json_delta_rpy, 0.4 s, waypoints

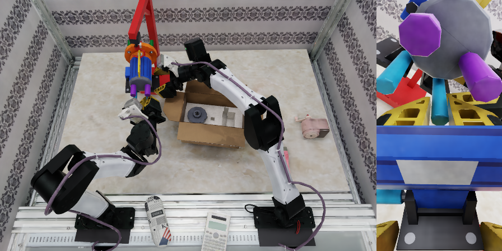R 432 128 208, -3 93 -36, 100 6 6, 72. L 351 150 217, 100 4 7, -1 -82 57, 13. Camera -169 3 956, 49 2 -87, 0 -100 -2

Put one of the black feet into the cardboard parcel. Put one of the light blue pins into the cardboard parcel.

{"right": {"position": {"x": 24.8, "y": -10.2, "z": 2.6}, "rotation": {"roll": 0.3, "pitch": -2.3, "yaw": -4.8}, "grip": 0.73}, "left": {"position": {"x": 3.3, "y": -1.7, "z": -0.7}, "rotation": {"roll": 3.6, "pitch": 0.8, "yaw": 0.3}, "grip": 0.10}}
